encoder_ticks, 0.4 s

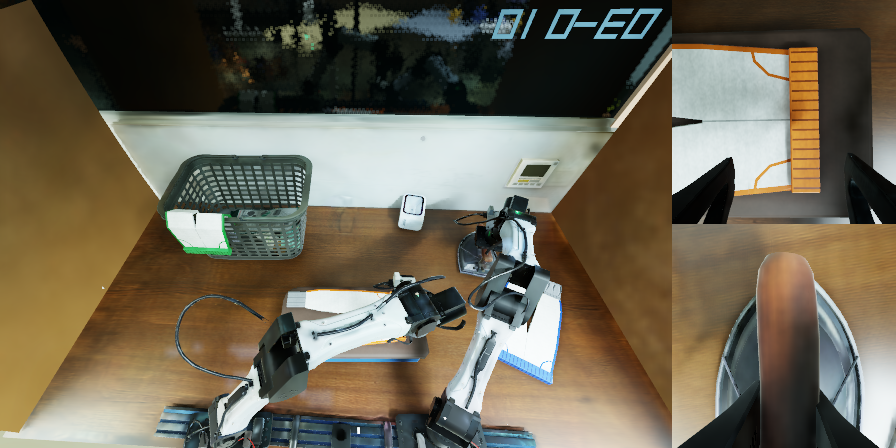R joints -29 141 125 -52 -8 -14, 516 -501 70, 40 -7 -91, -20 -98 -2, 29. L joints -70 127 121 -75 -24 -66, 231 -161 148, 43 1 -90, -1 -100 -2, 67. Camera -63 -19 862, 65 2 -76, 1 -100 -2
1722,3649,3475,1451,1961,1884,29,1253,3488,3422,1200,1772,1292,67

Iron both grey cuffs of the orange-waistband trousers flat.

1720,3654,3479,1448,1966,1874,76,1253,3488,3422,1200,1772,1292,67
